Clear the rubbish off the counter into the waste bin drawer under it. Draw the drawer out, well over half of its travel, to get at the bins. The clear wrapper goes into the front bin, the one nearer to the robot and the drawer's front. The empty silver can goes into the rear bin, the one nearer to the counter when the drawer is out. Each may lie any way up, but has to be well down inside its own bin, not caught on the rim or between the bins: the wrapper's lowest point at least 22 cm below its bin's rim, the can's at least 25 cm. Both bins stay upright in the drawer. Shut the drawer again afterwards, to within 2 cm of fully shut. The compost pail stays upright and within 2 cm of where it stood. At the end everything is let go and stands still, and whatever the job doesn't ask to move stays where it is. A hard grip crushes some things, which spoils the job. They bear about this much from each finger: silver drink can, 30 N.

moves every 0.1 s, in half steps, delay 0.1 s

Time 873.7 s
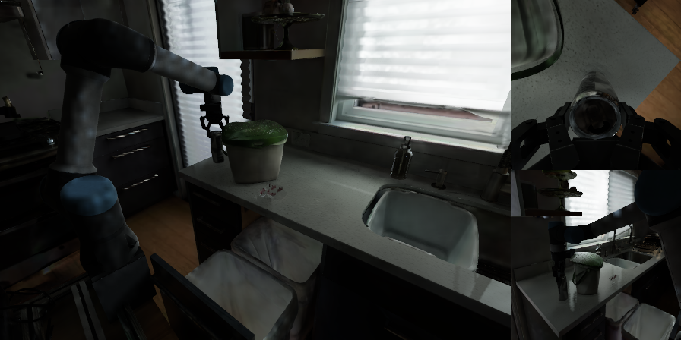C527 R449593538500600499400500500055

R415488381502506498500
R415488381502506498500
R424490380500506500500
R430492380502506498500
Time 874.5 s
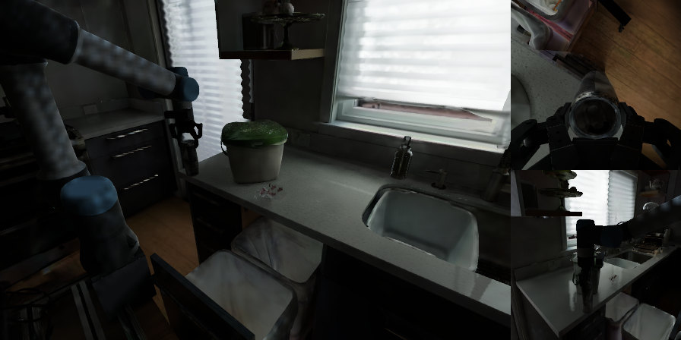C527 R427591496500600500400500509055

R549504388504520496500
R567506390504520496500
R589508392506522497500
R597510393506522497500
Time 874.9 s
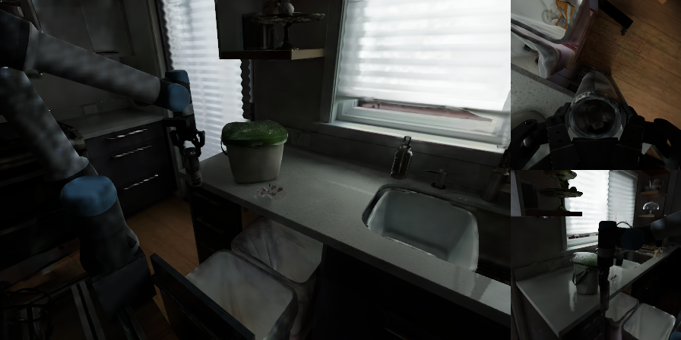C527 R436593476502600502402501521055

R605512394506524497500
R605512394506524497500
R605516396509524495500
R603520398509524495500
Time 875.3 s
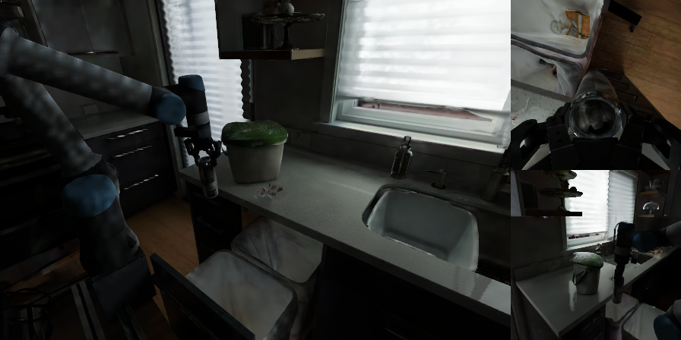C527 R455595457504600506407502536055

R601532400511524495500
R600540402511526495500
R598552405513526495500
R598558407515524495500
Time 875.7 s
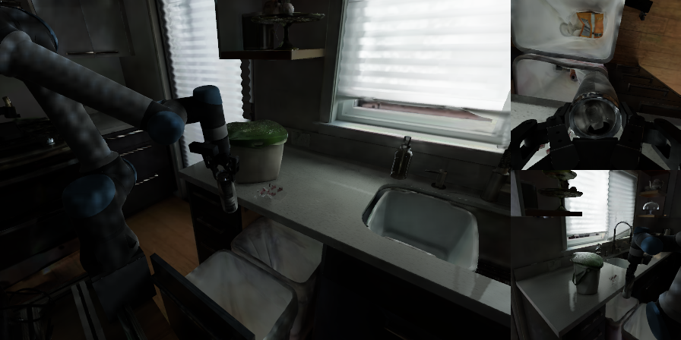C527 R473601438509599511414502550055

R598564407515524493500
R598566407515524493500
R587562418515522495500
R576556427513520495500
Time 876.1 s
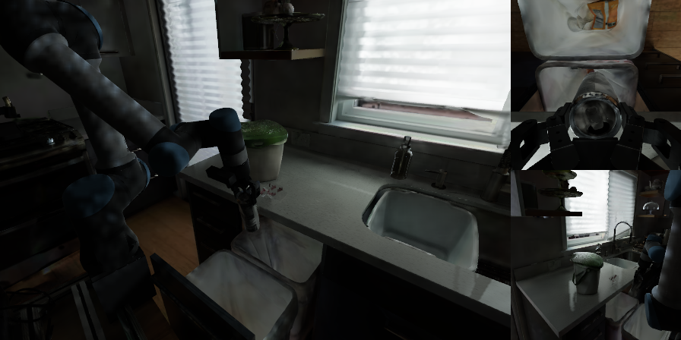C527 R491613421514597519423499563055

R553538451508514497500
R538524466504510496500
R520508486
R511502493
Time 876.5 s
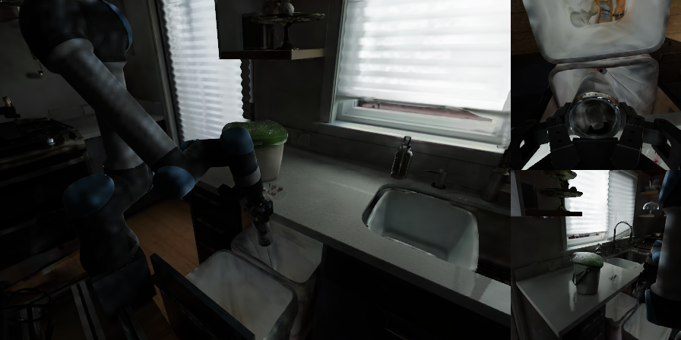C527 R500620413518596522428497570055

R504496500
R502496500
R502496500
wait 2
R506510505
R511520509502500498500
R522552520504500496500
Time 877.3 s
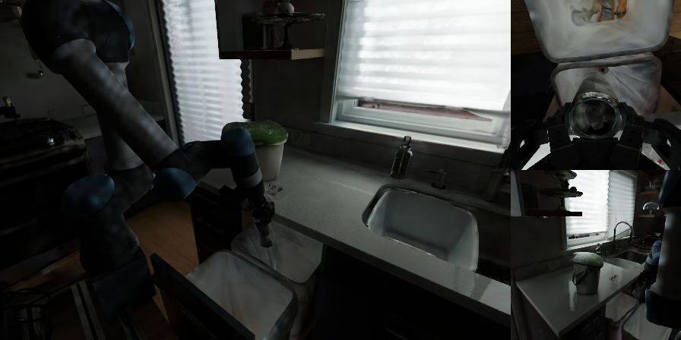C527 R501621413519596522428497570055

R531576531506500497500
R536606542506500497500
R538616544506500497500
R534618542506498497500
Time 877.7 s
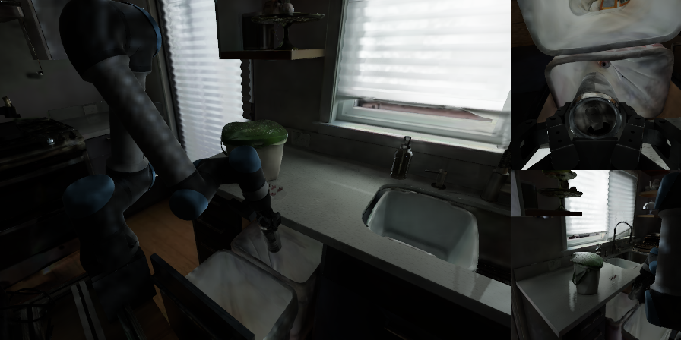C527 R508635418521594526428497570055

R530614539
R525610535
R523610534
R521610532
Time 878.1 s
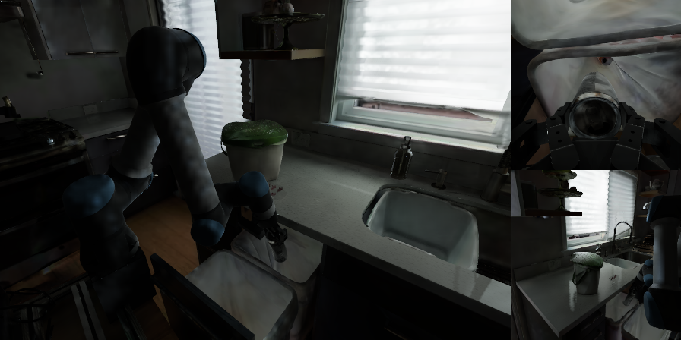C527 R514655425523593528428497569055

R523612534
R523612532
R521612532
R521612532
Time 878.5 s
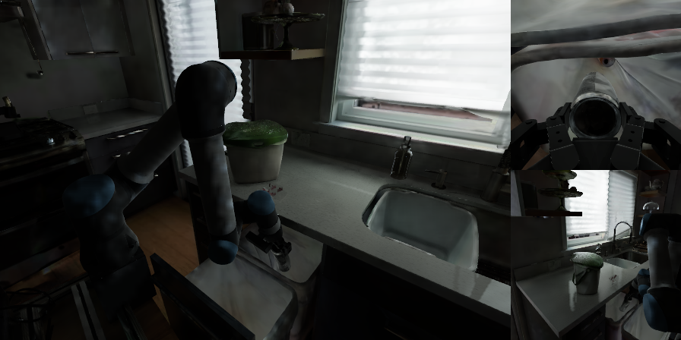C527 R518674431523593528428497569055

R521610532
R517594528
R512578521
R508562517
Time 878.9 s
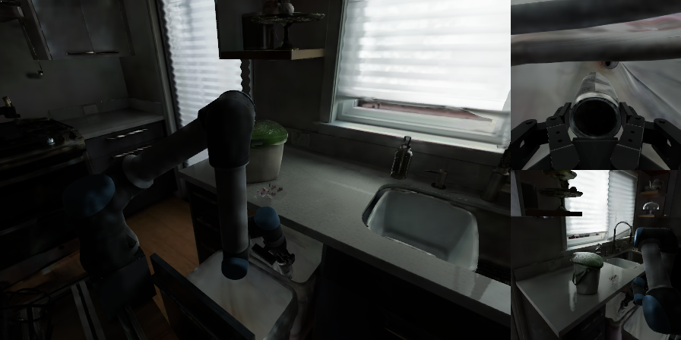C527 R523692436523593528428497569055

R506556517
R505546515
R503540510
R499526506
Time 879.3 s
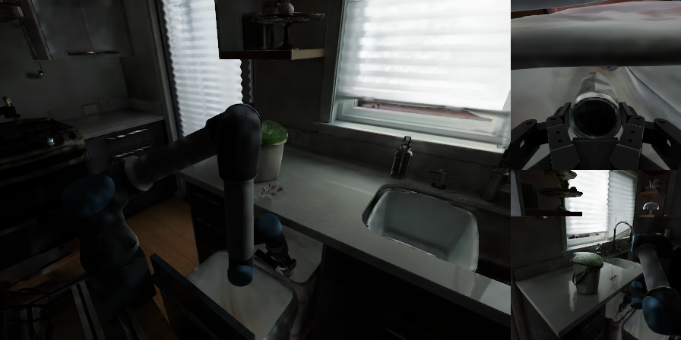C527 R525701439522593528428496569055

R498514502
R496506502
R496504500
R496504500
R496504500
R496504500
R496502500
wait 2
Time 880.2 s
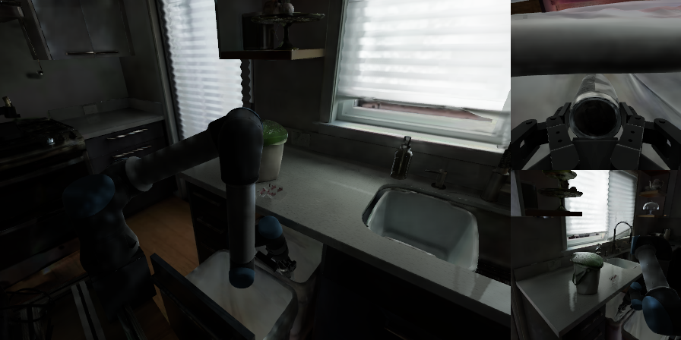C527 R525704440522593528428496569055

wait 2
R500500500500500500511
R500500500500500500511
R500500500500500500511
hold
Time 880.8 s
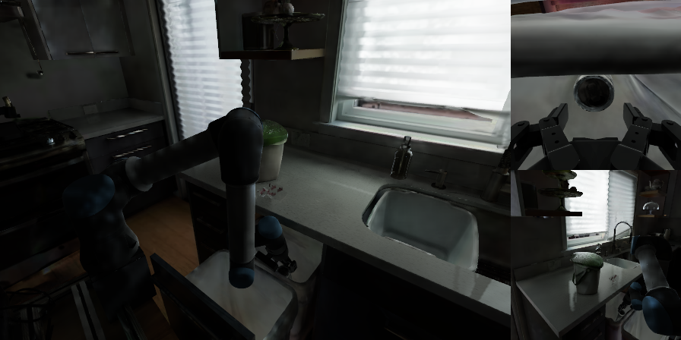C527 R525704440522593528428496569065

hold
hold
hold
hold
